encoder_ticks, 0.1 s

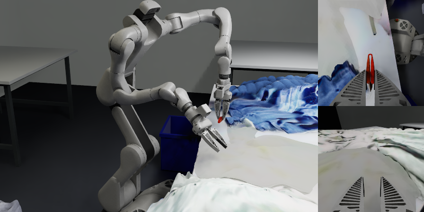R joints -68 7 -9 -128 5 -50 -28, 568 -230 99, 82 -24 -52, -28 -96 0, 47. L joints -60 49 136 -124 -68 55 -13, 387 205 63, 0 -2 -100, -99 -17 0, 21. Base. Camera 1153 -1718 878, -50 80 -34, 85 53 0
1277,2128,1948,595,2105,1481,1731,47,1370,2605,3594,641,1275,2679,1897,21,0,0,2048

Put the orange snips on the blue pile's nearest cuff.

1301,2123,1946,621,2117,1490,1705,48,1367,2624,3589,639,1290,2680,1884,11,0,0,2048
